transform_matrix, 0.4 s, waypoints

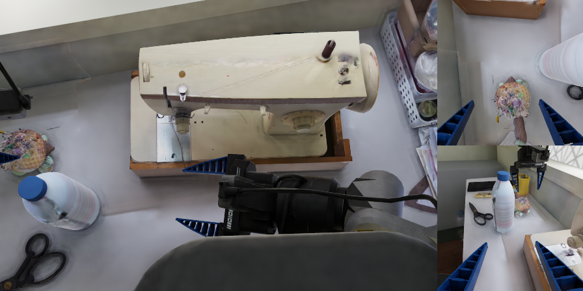R 246 47 202, 17 91 -38, 99 -16 7, 72. L 379 356 152, 6 -33 -94, -99 -10 -3, 92. Camera 136 4 900, 26 -1 -97, -4 -100 0
right matrix: -0.007 0.985 0.172 0.246 0.386 -0.156 0.909 0.047 0.923 0.073 -0.379 0.202; gripper: 0.072
left matrix: 0.089 -0.994 0.058 0.379 -0.939 -0.104 -0.328 0.356 0.333 -0.025 -0.943 0.152; gripper: 0.092

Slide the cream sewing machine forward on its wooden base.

right matrix: -0.002 0.985 0.174 0.247 0.404 -0.158 0.901 -0.058 0.915 0.072 -0.398 0.175; gripper: 0.073
left matrix: -0.160 -0.987 0.003 0.406 -0.933 0.150 -0.328 0.300 0.323 -0.056 -0.945 0.185; gripper: 0.081
